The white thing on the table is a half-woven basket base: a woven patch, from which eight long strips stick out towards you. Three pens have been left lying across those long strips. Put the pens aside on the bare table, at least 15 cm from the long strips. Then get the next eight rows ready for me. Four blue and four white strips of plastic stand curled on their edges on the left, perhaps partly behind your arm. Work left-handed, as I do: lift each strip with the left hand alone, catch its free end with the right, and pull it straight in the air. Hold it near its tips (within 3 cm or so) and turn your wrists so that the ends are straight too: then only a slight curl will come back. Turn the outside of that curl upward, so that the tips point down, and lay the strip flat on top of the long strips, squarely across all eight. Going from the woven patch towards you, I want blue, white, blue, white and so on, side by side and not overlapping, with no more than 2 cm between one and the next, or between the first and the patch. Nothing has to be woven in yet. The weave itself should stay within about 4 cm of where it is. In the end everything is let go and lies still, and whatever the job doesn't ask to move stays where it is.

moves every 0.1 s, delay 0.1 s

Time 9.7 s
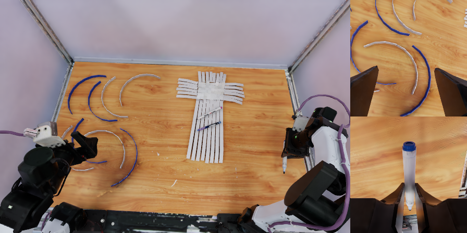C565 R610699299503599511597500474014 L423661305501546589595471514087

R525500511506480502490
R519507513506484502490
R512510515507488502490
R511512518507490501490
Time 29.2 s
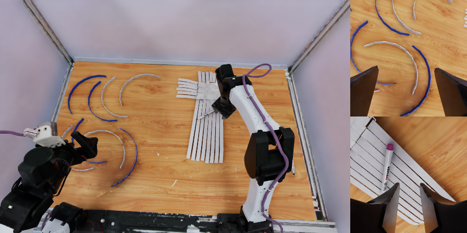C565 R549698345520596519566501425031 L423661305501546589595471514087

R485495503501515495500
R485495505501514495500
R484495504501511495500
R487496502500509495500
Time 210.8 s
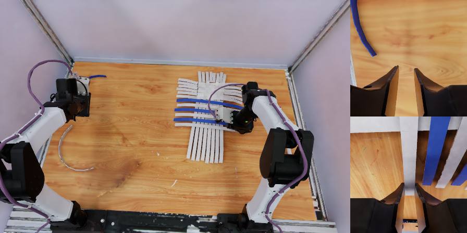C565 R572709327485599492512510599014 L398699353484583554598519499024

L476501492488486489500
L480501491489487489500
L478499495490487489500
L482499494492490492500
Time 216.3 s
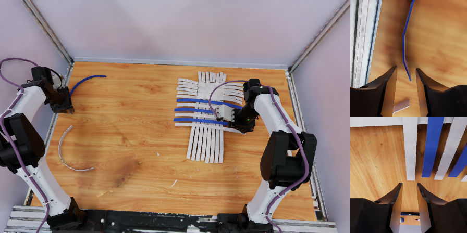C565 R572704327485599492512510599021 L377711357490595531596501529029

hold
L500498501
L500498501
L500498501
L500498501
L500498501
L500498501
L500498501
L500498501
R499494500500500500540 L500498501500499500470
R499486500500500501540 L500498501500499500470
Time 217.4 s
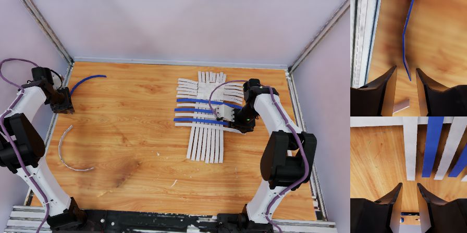C565 R572704327485599492512510599026 L377711357490595531596501529024

R493479500500501503539 L500498501500499500481
R487474500500502505511 L500498501
R477477498499504509507 L500498501
R468480495499505513500 L500498501
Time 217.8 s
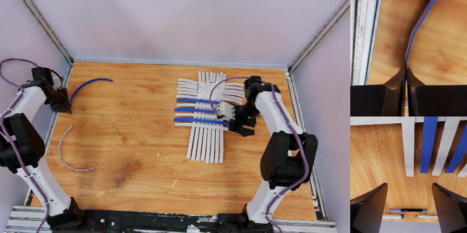C565 R571700328484598492513510599069 L377711357490595530596501529001

R461484495498506516500 L503484501
R458485495499507517500 L505471501
R458486497499508517500 L511459501503501501500
R458486498500508517500 L515451499505503501500
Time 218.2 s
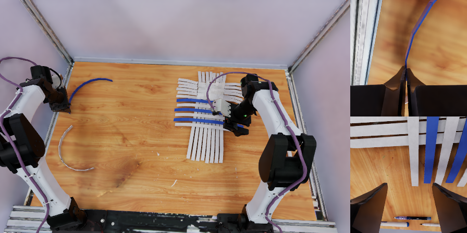C565 R561697327471595492517513598069 L377707357491595530596500530001

R467487498500507514500 L515457498505503501500
R467487499500507515500 L523464500510507502500
R465487500500507516500 L528475500514511502500
R460488500500508518500 L534487498517515503500
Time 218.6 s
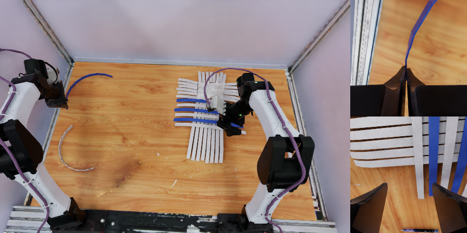C565 R553695326460591493521517596069 L382696356490593536596500527001

R456487500501508519500 L538492501521518503500
R455487499501508519500 L536492509525520504500
R455488498500508519500 L535492513528520505500
R455489498500508519500 L535490516529520505500
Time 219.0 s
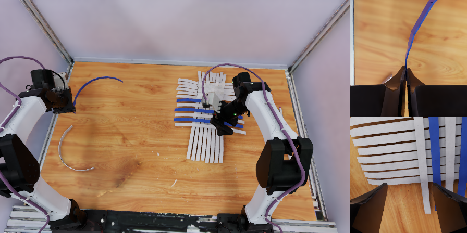C565 R542692326448585496525520595069 L393696351496587550599497512001

R455490499499508520500 L535488516530521505500
R455491499499508520500 L536486517531521505500
R456489500500508520500 L536485516531521505500
R456488500500508520500 L537485515531521505500
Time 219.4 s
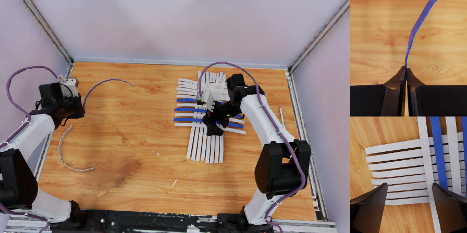C565 R531691326436577499529525592069 L403697351505574567600498495001

R455486501501508521500 L538484515532521505500
R455485502501508521500 L539483514532521505500
R455485503501508521500 L539481512532521505500
R456485503501507521500 L539479512533521505500
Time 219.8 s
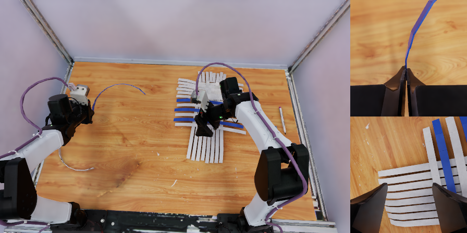C565 R522689325427569503532530590069 L412698351515561578598502480001

R456485504501507521500 L539477510533521505500
R456486505502506520500 L540476509534521505500
R456487506502506519500 L541477507533521505500
R457490507503505516500 L540482505531520505500
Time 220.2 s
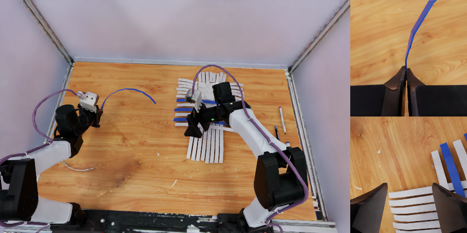C565 R511688325419558508535536587069 L422695351528541587593510465001

R461492508504503514500 L536487502527518505500
R467493508504502512500 L530488501524516504500
R473496508504501509500 L525486500522513504500
R478500506503501507500 L521487499519511503500
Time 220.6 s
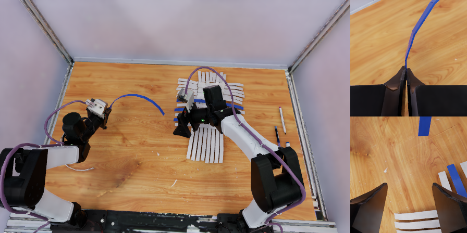C565 R501687326415551512535538586069 L431694352541525588587520454001

R482505504502500505500 L519490496516509503500
R485509503501500504500 L517493495513508503500
R487512503 L515496494511507503500
R488515503 L514498493510507503500
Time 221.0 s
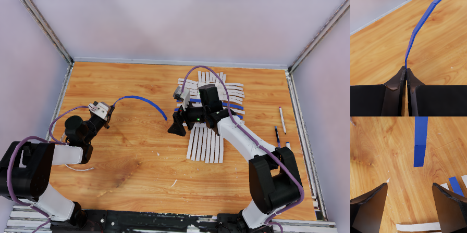C565 R496685328413546514534537587069 L435691353547514587583526451001

R489517503 L513500492509507503500
R490517503 L512501492508506502500
R493515503 L510501492506505502500
R495513503 L508501493505504502500
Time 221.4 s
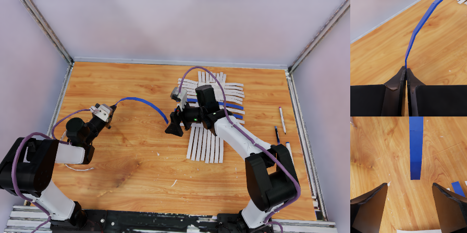C565 R493687328412546513533538586069 L438690353550510586581530450001

R497511503 L507502492503503502500
R497511503 L506503492503503502500
R498512502 L506504492502502502500
R498512502 L505504494502502502500
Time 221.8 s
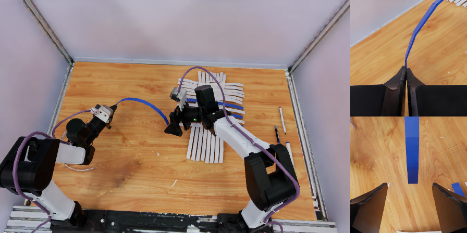C565 R493687328412546514533538586069 L438690352551508585580531449001

R498511502 L503502497
R499508501
R499503501
hold
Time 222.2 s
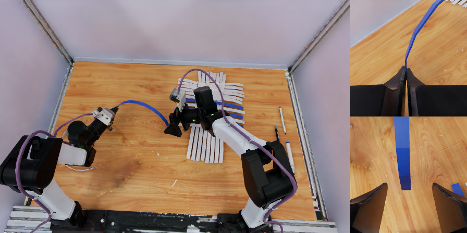C565 R492690329412546514533538586069 L440690351553507585579533448001

hold
hold
hold
hold
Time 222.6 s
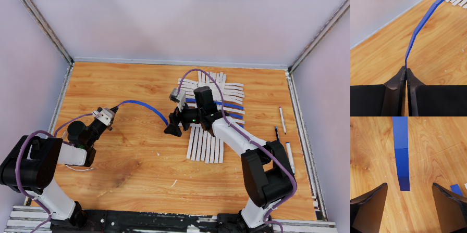C565 R492690329412545514533537587069 L440690351553507585579534448001

R498497496499500500460
R495495494499500500460
R495495495500500500460
R497494497500500500468
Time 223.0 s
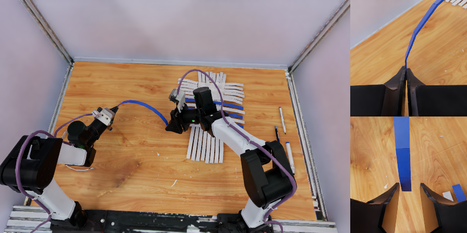C565 R491690328412546513533538586029 L440690351553507585579534448001

R499493500501500500472
R501493501501500500486
R501493501501500500486
R501493501501501500486
R501493501
R501493501
R513495499501498496490 L501501500502501504500
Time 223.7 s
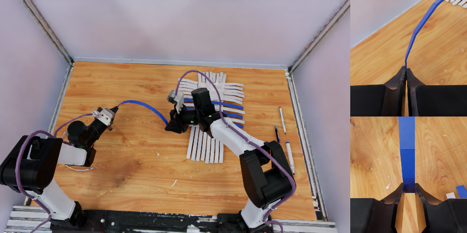C565 R491690327412546513533539586015 L440690351553507585579533448001

R524496497500495492490 L503500501506501508500
R538498495499492486490 L505500501509502514500
R547499496499490482490 L507499501512502518500
R539500496500492486490 L504497502511501515500
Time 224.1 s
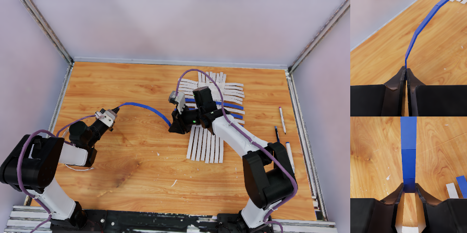C565 R496690325416553508532538587014 L441692350554508584575540447001

R541506492498491483490 L502495502513499517500
R546513489495491480490 L500494503514497519500
R552513490495490476490 L501493503516495523500
R557516490493489474490 L499493504516492525500
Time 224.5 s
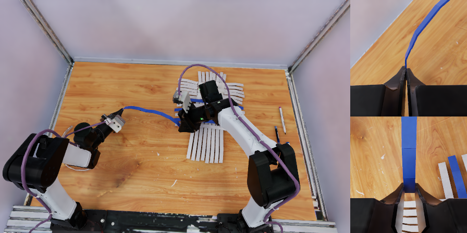C565 R505688324424565503530532590014 L446692349558509581565556448001

R561523486491489471490 L497494505516491526500
R564525484489489469490 L494494505515489527500
R566523484489489468490 L493493504515488528500
R569520485490490467490 L491495504514486528500
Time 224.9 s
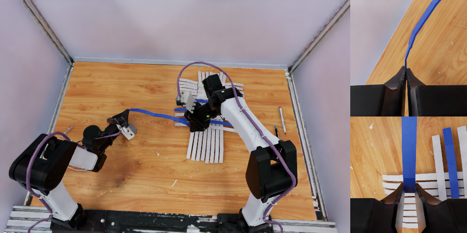C565 R517690324440579495527526593014 L453691347559510580548575455001

R571518485490490466490 L489495504512484529500
R574517484490491465490 L486496505511482530500
R576515485490491464490 L482496505510480531500
R579514484489491462490 L479494506511478531500
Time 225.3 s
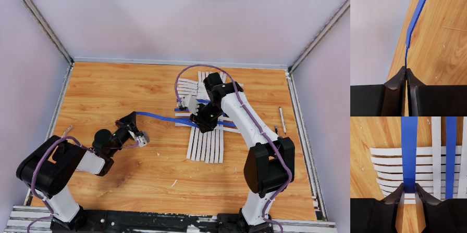C565 R528692323459591490523521595014 L461692343558514580528589464001

R580511485489491461490 L477491507511476531500
R583509485490491460490 L475488509511474532500
R573507486490494466490 L468487513509474524500
R572505488491494465490 L469485513509474524500
